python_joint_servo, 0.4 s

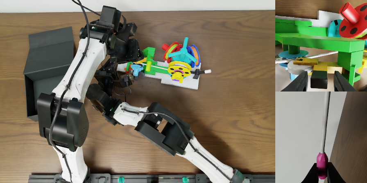R joints 58 148 94 44 66 87, 445 156 109, 99 -15 -6, -9 -20 -97, 10. L joints -15 116 103 -57 32 -13, 427 51 181, 15 -57 -81, -15 -82 55, 29. Camera 42 40 915, 33 2 -94, 0 -100 -2
right.servo_j([1.008, 2.582, 1.647, 0.768, 1.145, 1.515])
right.gripper.move(0.010)
left.servo_j([-0.263, 2.025, 1.790, -0.999, 0.550, -0.225])
left.gripper.move(0.029)

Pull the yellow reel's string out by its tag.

right.servo_j([1.019, 2.594, 1.671, 0.777, 1.132, 1.516])
right.gripper.move(0.000)
